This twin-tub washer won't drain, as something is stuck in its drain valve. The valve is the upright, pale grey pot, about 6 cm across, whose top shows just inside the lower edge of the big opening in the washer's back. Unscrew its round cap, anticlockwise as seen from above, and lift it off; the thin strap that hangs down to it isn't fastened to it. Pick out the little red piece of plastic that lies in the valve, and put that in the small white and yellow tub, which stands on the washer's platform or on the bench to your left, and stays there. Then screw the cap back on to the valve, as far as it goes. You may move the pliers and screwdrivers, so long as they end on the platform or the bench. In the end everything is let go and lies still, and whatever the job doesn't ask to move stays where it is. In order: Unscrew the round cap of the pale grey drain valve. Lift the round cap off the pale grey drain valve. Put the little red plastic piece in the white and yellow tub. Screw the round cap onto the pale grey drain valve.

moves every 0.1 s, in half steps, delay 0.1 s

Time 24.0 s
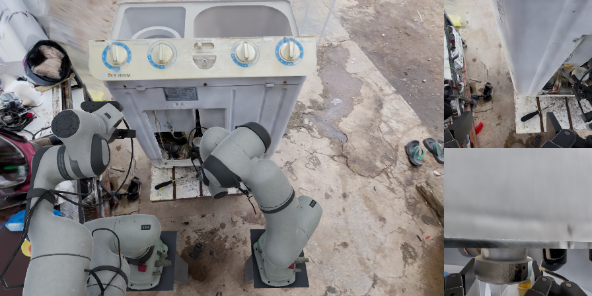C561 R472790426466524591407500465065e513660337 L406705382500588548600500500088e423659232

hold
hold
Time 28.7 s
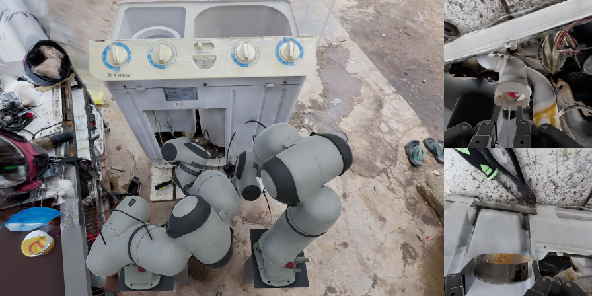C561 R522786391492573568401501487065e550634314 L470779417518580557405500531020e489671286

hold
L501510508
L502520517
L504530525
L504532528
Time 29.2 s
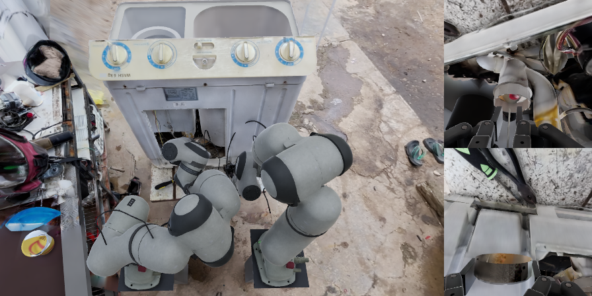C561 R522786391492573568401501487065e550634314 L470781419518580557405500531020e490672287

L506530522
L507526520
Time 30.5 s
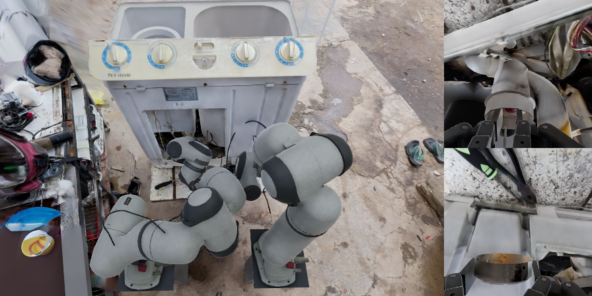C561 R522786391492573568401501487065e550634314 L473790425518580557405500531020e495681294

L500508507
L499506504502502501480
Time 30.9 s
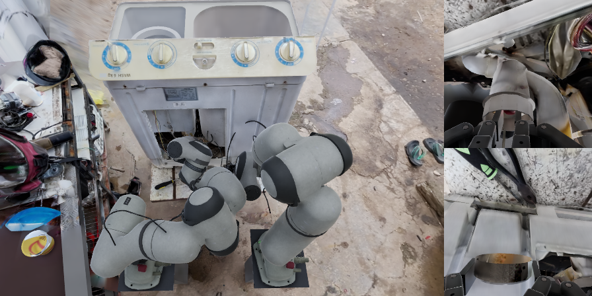C561 R522786391492573568401501487065e550634314 L473791426518580557405499532016e495682295

L500502503500502500487
L500502503500500500487
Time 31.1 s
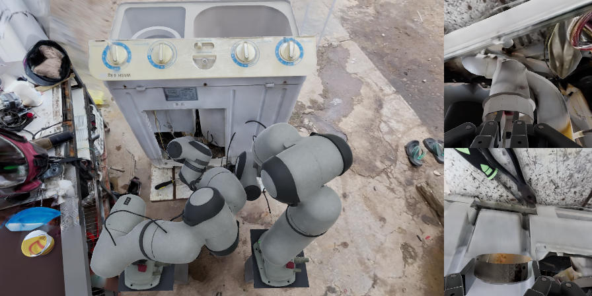C561 R522786391492573568401501487065e550634314 L473791426519580557406499533013e495683295

L499502502500500500487
hold
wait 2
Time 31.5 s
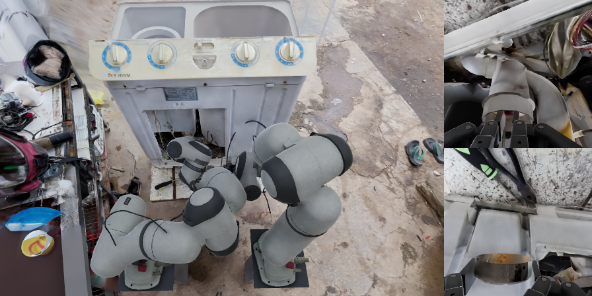C561 R522786391492573568401501487065e550634314 L473791426519580557406498533013e495683295

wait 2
L500498500501498498490
L500496497500496497490
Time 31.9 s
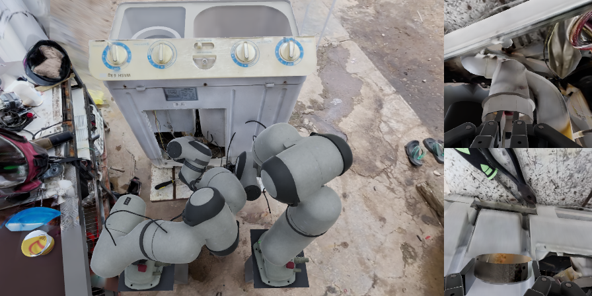C561 R522786391492573568401501487065e550634314 L473791426519580557406499533013e495683295

L498490493
L498486489
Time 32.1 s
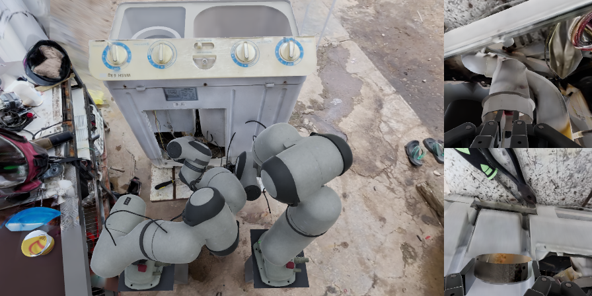C561 R522786391492573568401501487065e550634314 L473791426519580557405500532013e495683295

L498482486
L498482486
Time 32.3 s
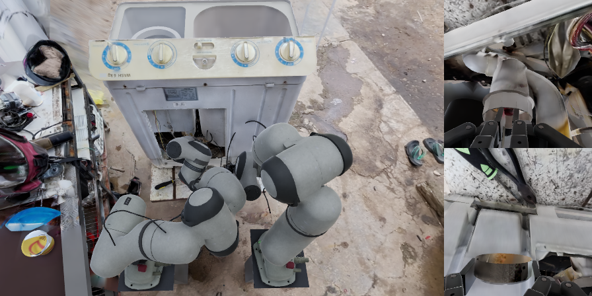C561 R522786391492573568401501487065e550634314 L473790425519580557405500531013e495682294

L496482485
L495480484
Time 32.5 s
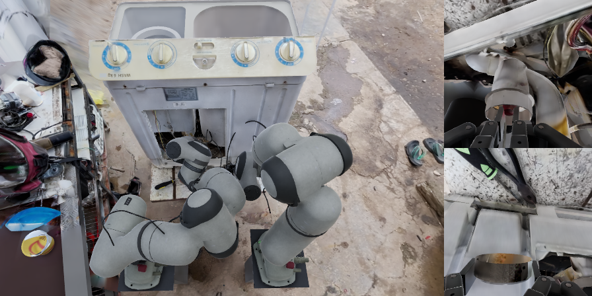C561 R522786391492573568401501487065e550634314 L472789424519580557405500531013e494680293

L494474478
L494470475
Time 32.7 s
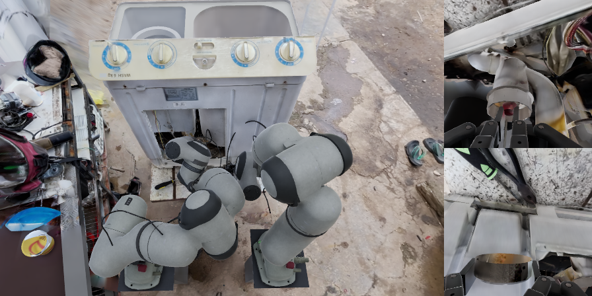C561 R522786391492573568401501487065e550634314 L472787423519580557405500531013e493678291

L489472464494500498490
L483478455490498497490
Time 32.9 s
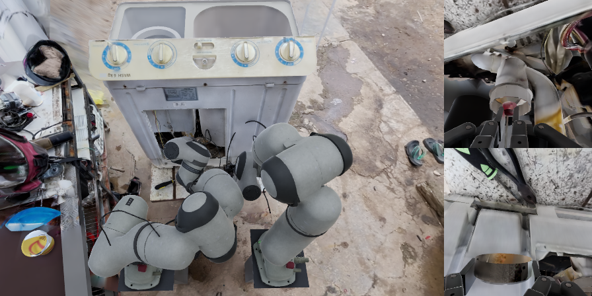C561 R522786391492573568401501487065e550634314 L471784421519580557405500531013e492675289

L477482448485498496490
L477484448484500495490
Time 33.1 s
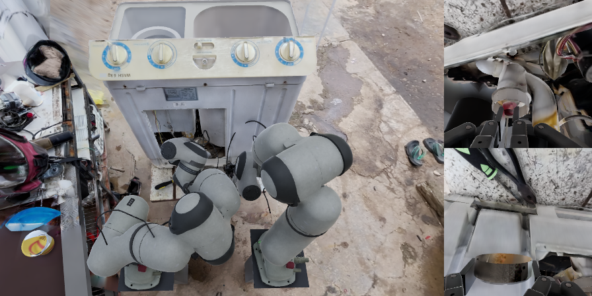C561 R522786391492573568401501487065e550634314 L469782416519582554405502530013e489670287

L470488443479500494490
L466490442478500493490
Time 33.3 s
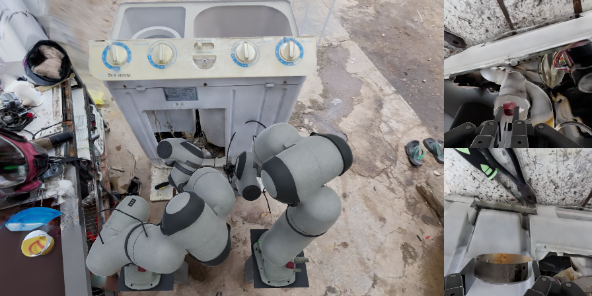C561 R522786391492573568401501487065e550634314 L467781411520585549405506530013e485665286

L461492441478500493490
L460492443476500492490
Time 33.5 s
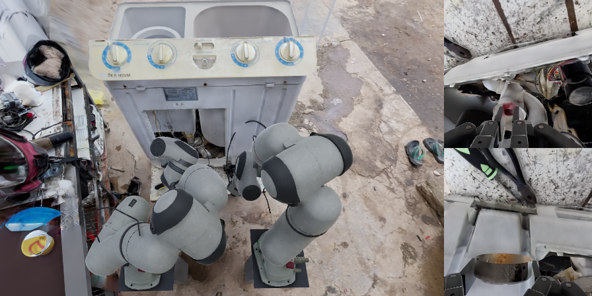C561 R522786391492573568401501487065e550634314 L463780406522588542405510529013e481659287

L456494442476500492490e448448509
L452494444474502491490
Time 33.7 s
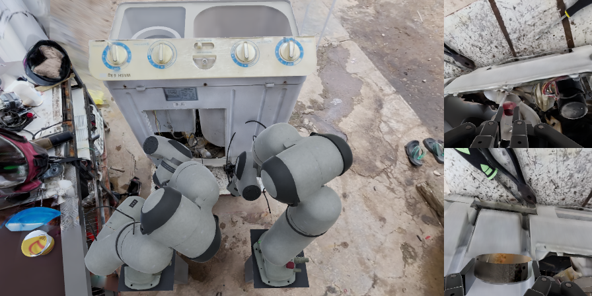C561 R522786391492573568401501487065e550634314 L459779400525591535405515527013e476654287

L446494445477502490490
L442494447477502490490
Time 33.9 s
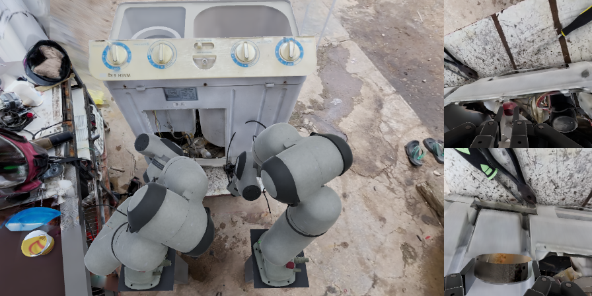C561 R522786391492573568401501487065e550634314 L453779395528592527406521526013e471650289

L438492449477500490490
L434492451477500490490
